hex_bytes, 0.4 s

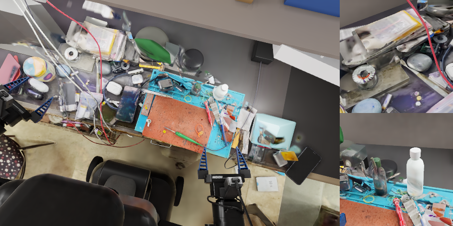R 172 766 -34, -2 27 96, 100 2 2, 101. L -446 779 171, 56 39 73, 76 11 -64, 101. Camera 942, 1 99 12, 100 -1 0

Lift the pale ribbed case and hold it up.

8008008008008008000006878CA81D8B37A9751000
